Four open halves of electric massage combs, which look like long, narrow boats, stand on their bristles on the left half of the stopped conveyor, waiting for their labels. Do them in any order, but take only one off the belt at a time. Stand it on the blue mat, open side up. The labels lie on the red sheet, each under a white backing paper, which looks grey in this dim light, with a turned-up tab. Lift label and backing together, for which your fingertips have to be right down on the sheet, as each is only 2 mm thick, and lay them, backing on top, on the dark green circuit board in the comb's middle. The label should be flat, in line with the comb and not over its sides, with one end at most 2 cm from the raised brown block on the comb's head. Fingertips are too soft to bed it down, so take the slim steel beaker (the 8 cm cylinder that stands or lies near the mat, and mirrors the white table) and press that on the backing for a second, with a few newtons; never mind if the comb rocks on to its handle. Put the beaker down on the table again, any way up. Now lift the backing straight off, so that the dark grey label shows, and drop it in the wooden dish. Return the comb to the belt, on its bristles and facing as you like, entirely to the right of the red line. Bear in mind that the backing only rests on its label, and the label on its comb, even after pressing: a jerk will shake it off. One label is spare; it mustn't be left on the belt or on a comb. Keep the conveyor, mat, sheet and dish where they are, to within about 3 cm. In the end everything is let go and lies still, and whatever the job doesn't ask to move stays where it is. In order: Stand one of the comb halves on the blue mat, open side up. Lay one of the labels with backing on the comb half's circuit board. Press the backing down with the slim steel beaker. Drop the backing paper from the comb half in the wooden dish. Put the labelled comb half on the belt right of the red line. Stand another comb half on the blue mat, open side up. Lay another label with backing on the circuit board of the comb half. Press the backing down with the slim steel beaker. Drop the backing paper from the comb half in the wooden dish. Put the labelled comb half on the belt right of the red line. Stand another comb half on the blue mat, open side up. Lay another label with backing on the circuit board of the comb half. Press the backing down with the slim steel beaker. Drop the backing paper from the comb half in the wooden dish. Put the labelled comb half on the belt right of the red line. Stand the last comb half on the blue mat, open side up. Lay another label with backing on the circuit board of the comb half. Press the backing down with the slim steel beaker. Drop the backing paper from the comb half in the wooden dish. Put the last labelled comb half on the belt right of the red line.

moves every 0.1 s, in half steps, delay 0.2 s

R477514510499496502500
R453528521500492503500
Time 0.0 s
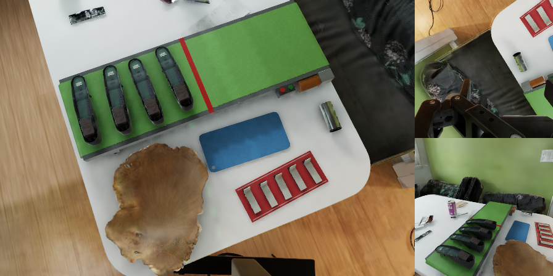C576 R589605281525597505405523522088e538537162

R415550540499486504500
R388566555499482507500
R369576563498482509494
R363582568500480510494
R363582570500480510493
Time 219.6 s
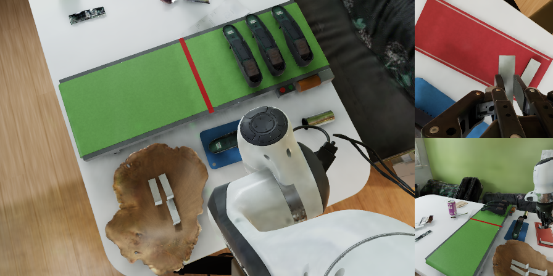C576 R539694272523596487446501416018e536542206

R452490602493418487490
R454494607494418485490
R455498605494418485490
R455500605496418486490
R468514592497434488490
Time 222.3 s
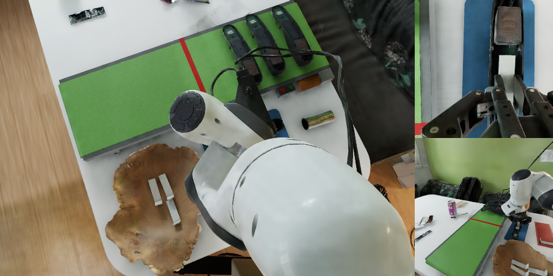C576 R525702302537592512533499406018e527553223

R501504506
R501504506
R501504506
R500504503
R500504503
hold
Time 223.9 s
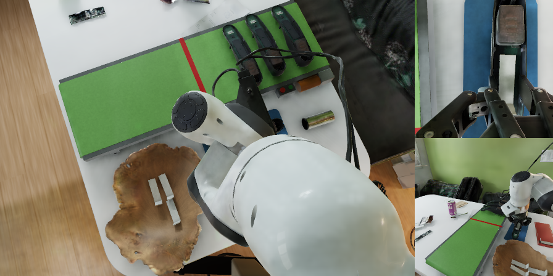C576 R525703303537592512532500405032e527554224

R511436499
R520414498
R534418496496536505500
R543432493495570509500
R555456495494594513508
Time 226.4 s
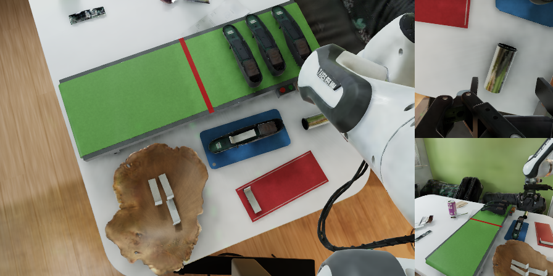C576 R578692316498600497449501586071e544556229

R509568507501520498500
R504548508501510498500
R500526510
R497508510
R494498511
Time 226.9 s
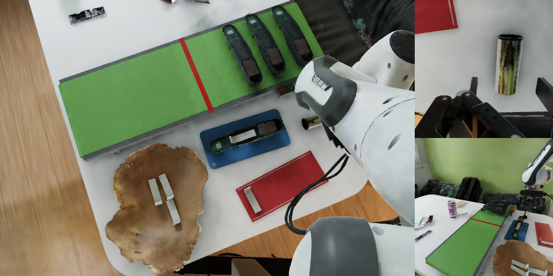C576 R581702316500600498468502595072e543561235

R493496509
R492496507
R495498503
hold
hold
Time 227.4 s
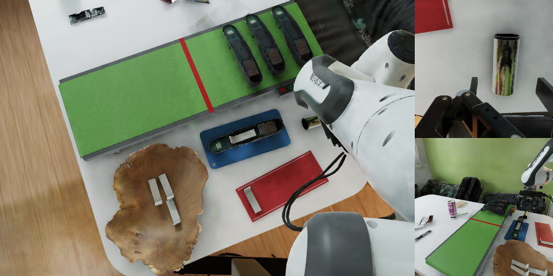C576 R581702318500600499469501595072e543562236

hold
R504500498
hold
hold
hold
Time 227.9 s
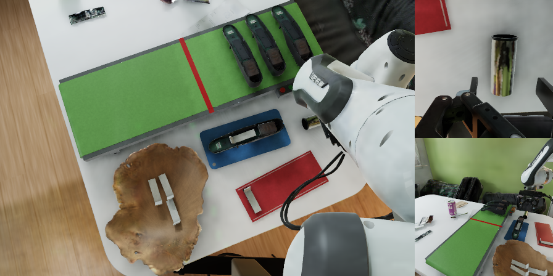C576 R581702318500600500469500595072e543562236

hold
R498514499
R498526499
R500542500
R500554503
R501558506
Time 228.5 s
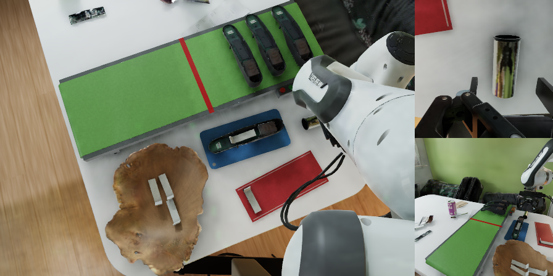C576 R581704317500600499469501595072e542563236

R501554508
R501536511502498501492
R501520511503498502492
R500506513503500502486
R501500511503500502492
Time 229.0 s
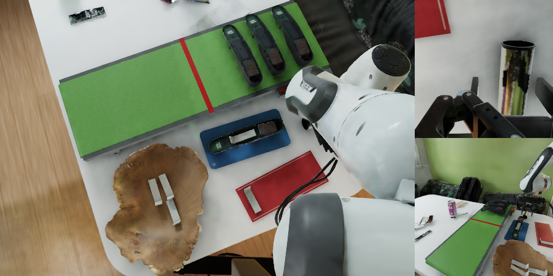C576 R581713316501600498468502595063e542568240

R500498510502500504460
R498498509502500504460
R499498507502500504460
R500498503502500501460
R500498500500500500466
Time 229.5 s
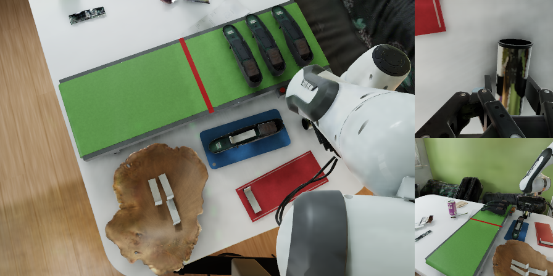C576 R581713317500600499468501595039e543569241

R498498499500500500466
R497478498500500500466
R497460498
R497418498499500504490
R497378495495500509490
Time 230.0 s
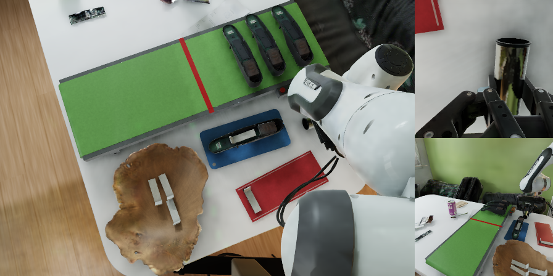C576 R581713318500600500468500595034e544568240

R478354483491500518490
R461344475489500524490
R420382460487500526490
R387426449489498524490
R361466441487500523490
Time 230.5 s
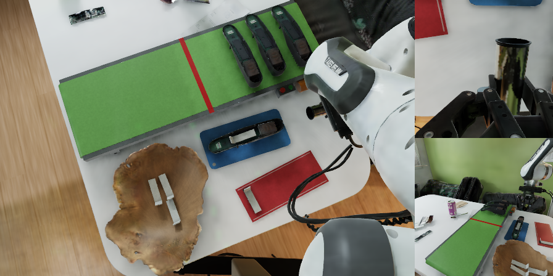C576 R578694320490600498468499595034e545560233

R343492435487502523490
R340498432487504523490
R342494432487504523490
R347490433487506523490
R350486432487506523490
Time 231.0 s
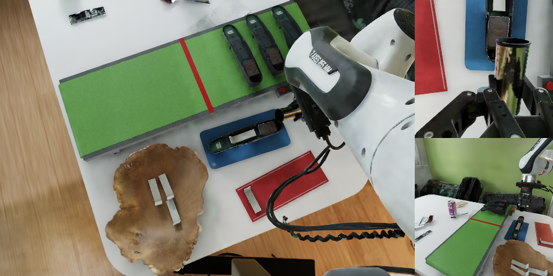C576 R552689314475597493466498594034e542554227

R376496438488506519490
R398506442489506514490
R437522453491506508490
R466534466492506504490
R489530476494506501490
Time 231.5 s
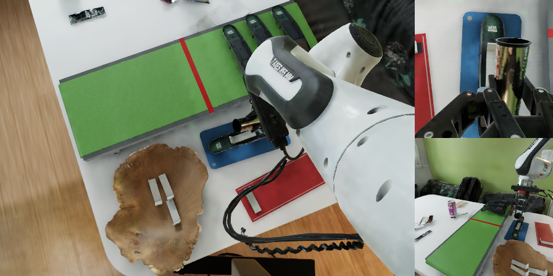C576 R527690307463592488465498594034e539552225

R500522484496504499490
R501514488
R500508490
R501504493
R501504493
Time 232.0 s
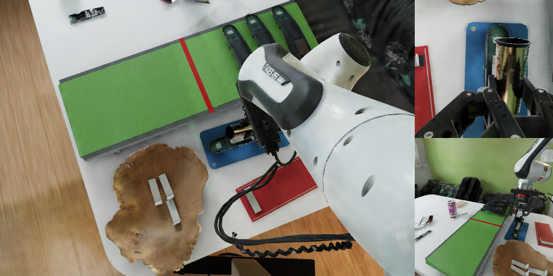C576 R525694304461591486467500594034e538553226

R501504493
R501504493
R501504493
R501502496
hold
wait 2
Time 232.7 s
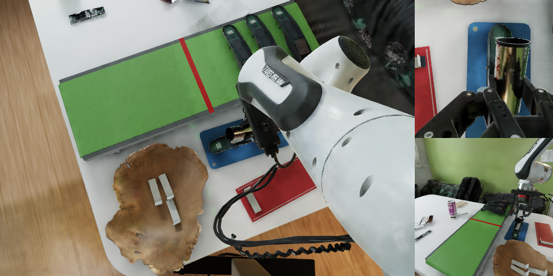C576 R525694303461591486467501594034e538553226

R499504502
R500512500
R500520500
R500526500
R499528502
R499528502
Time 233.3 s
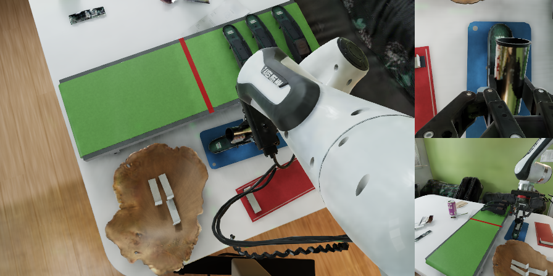C576 R525696303461591486468501595034e538554226

R498520503
R496514505
R498510506
R498510506
R498510506
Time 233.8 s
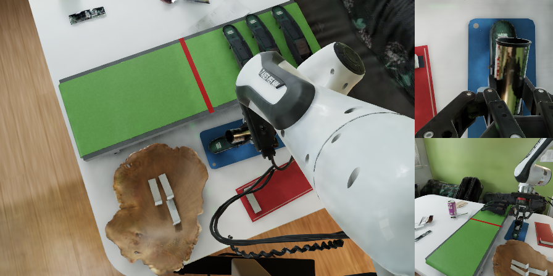C576 R525698302462591486469502595034e537555228

R498510506
R498510506
R498510506
R498510506
R499510504
R499510504
R501510506
R501510506
R501510506
R501510506
R501510506
R501510506
R501510506
R501510506
R501510506
R501490506
R501472506
R514442508501500498490
R525416510502500497490
R569420516503500487490
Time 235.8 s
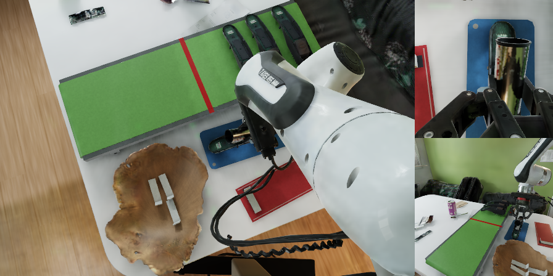C576 R525698303461591486468500595034e538555228

R608434519503502480490
R635454520505502474490
R648472522505502471490
R650482526506504469490
R649488531506504469490
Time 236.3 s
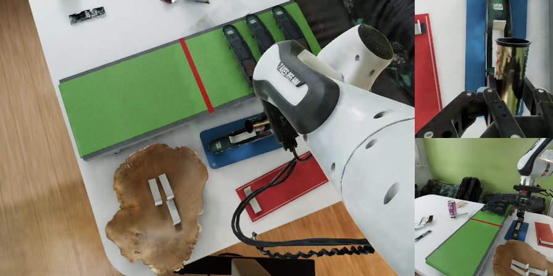C576 R539690308471595491467498594034e540552224

R648492535506504469490
R650496539505504468490
R640514539506502469490
R631528537505502471490
R591560526502502478490
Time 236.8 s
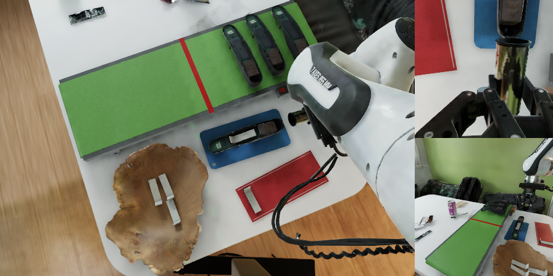C576 R567689314489599498467498594034e543553226

R558584517500502487490
R530586514499502492490
R516576512
R507558513
R506544515
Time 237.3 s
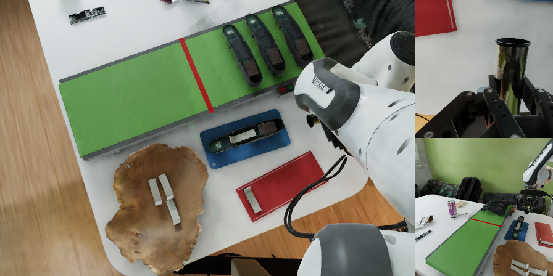C576 R580702316500600500468500595034e544561234

R507528513
R507520513
R507514511
R506510512
R504504511
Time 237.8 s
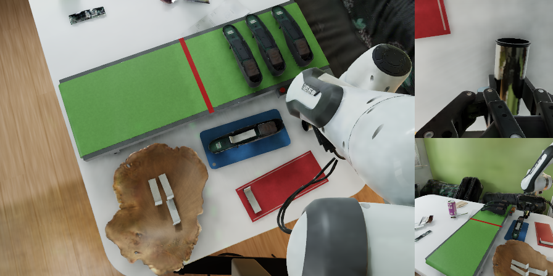C576 R581711316501600499468501595034e544567239

R504498511
R505494509
R504494508
R504494508
R505494507
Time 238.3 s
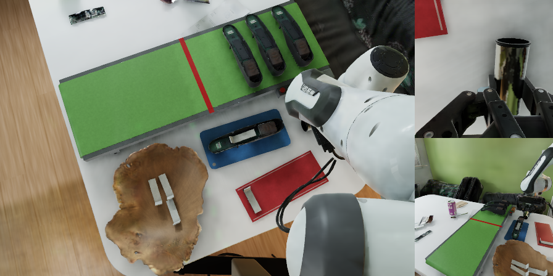C576 R581713317501600499468501595034e545568240

R503496505
hold
hold
R497500498
R497500498
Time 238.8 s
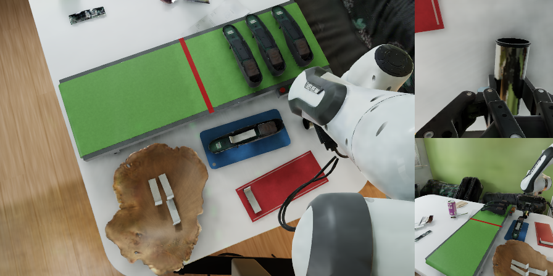C576 R582712318500600500468500595034e546568240

R498500496
hold
hold
hold
hold
hold
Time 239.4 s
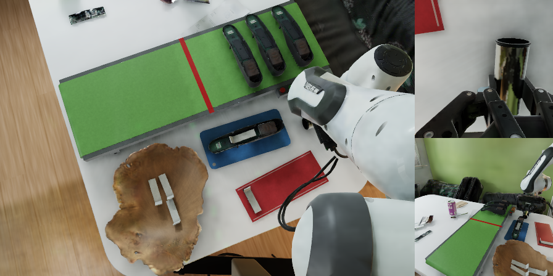C576 R581713318500600500468500595034e546568240

hold
R500498500500500500528
R500498500500500500528
R500496500500500500528
R500496500500500500521
R501478498500500500512
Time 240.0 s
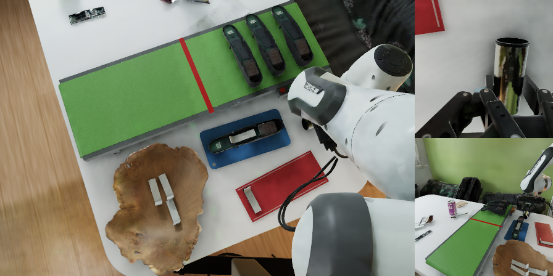C576 R581713318500600500468500595049e546568240

R501458498
R500416497
R498380496
R470364486
R440362473
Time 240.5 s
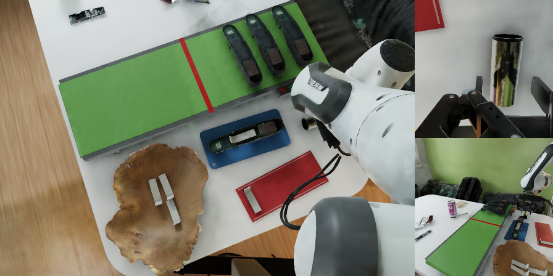C576 R582707319499600500468500595062e546565238

R393404451
R358446434
R339480424
R337496422
R340498428
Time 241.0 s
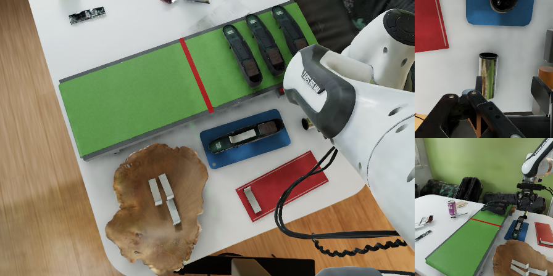C576 R567688317498600500467499594062e541554226

R344496433
R347492436504504495500
R349490440505504497500
R370500446505504497500
R392512453504504498500
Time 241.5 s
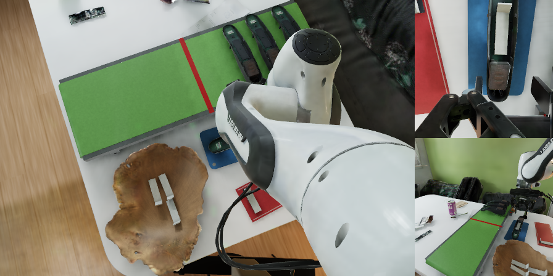C576 R535689307499600497467502594062e532549219

R436538465504504498500
R472560478505504497500
R496566489505504497500
R504568495505504497500
R500562500504504498500
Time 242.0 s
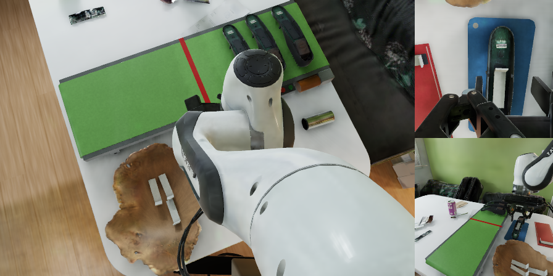C576 R518693300499600498467502594062e528548216

R497556500
R496538502
R496524505
R497512508
R495506509
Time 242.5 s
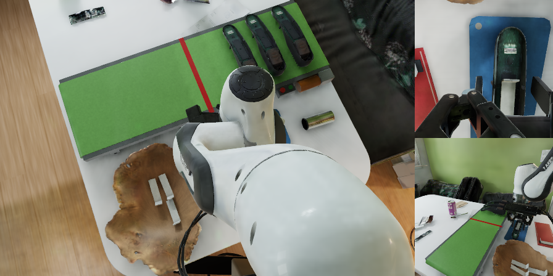C576 R518702299501600497467503595062e526552222

R495506509
R497506508
R498506506
R500506503
R500504500
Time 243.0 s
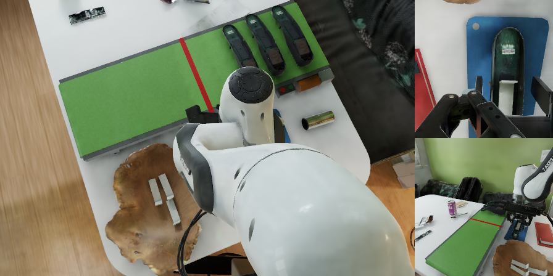C576 R518702300500600499468501595062e525552222

hold
hold
hold
hold
R500498500500500500460
R498498499500500500460
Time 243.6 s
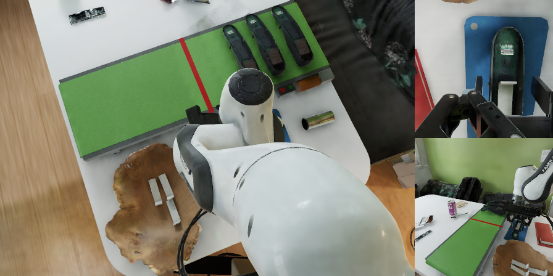C576 R518703300500600499468501595062e525553223

R498498499500500500460
R500498500500500500460
R501496498500500500460
R501496498500500500469
R501494498500500500479
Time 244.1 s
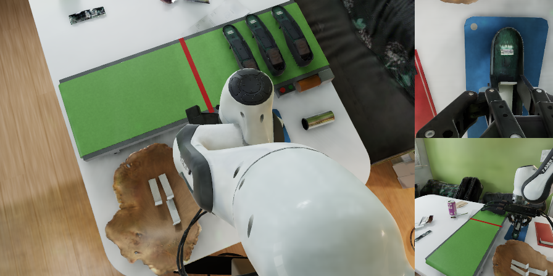C576 R518703300500600499468501595026e525553223

R501494498500500500482
R501476498500500500482
R501460498500500500482
R501438498500494500490
R502422494498488499490
R495416473498464499490
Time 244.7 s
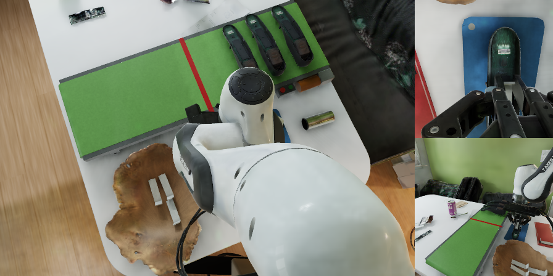C576 R517702301500600500468499595018e526552222

R486418453497444498490
R466442417497426498490
R447466387496418499490
R436484368496414499490
R434492361498412499490
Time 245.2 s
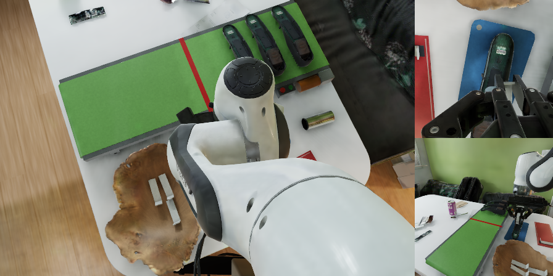C576 R513690298499600501445499584018e529546213

R436494365501412498490
R437494369503412500490
R438492372503410500490
R438492375503410500490
R438492378503410500490
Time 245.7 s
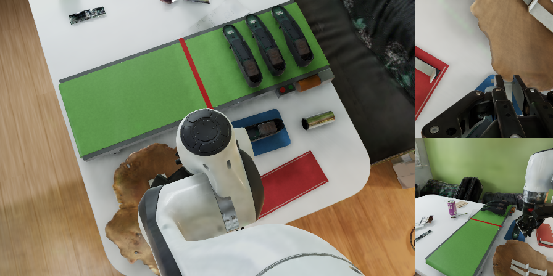C576 R498690275499600499411500545018e529541202

R440492379503412500490
R442496383503412500490
R444500387503412500490
R455524406503424500490
R465546422504438501490
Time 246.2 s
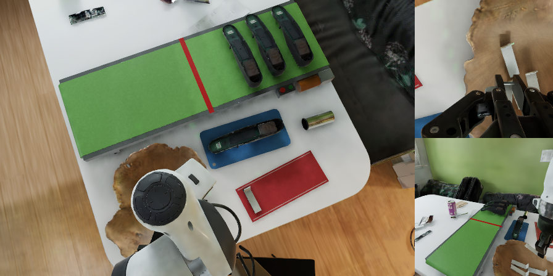C576 R484691253500600498400500493018e528539194

R484562452503460500490
R495572473501476498490
R501556488498486499490
R502538497498492499490
R500520503
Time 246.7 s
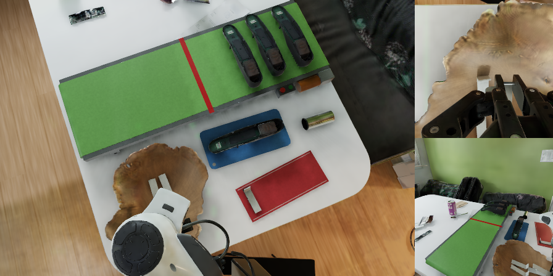C576 R478698241499600500406499465018e525540195

R499508507
R500504510
R501504508
R502506507
R500506503
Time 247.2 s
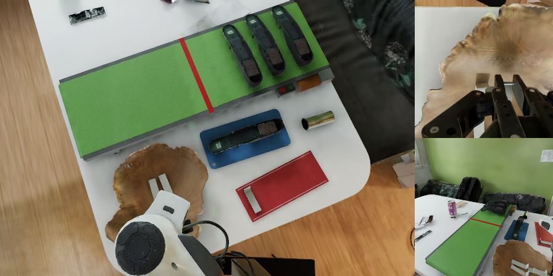C576 R478701241500600499407499463018e522541198

R499504502
hold
hold
hold
hold
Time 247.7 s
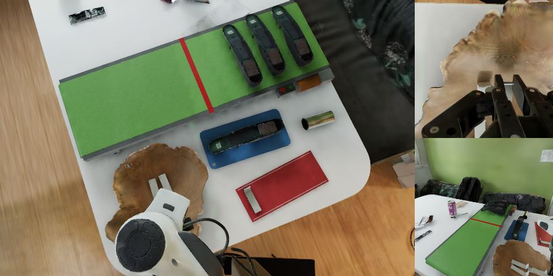C576 R479702241500600499407500462018e522542199

hold
R501498498500500500522
R501498498500500500522
R501498498500500500522
R501498498500500500514
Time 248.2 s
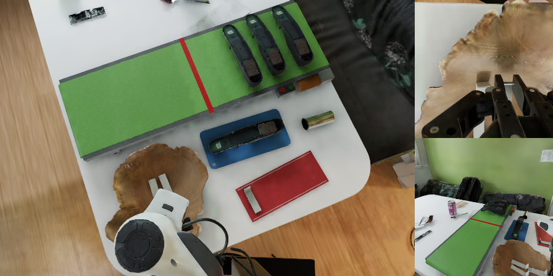C576 R478702241500600499408500462022e521542199

R503480500500500500505
R502462501
R519438518500490500500
R538418533500478500500
R570424566500456500508
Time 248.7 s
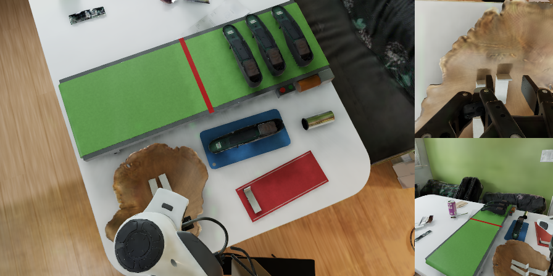C576 R478701242500600500408500461040e523541198

R596440591500442500508
R615460606498432499512
R621474611497426498505
R616482612497424498510
R612484613496422499505
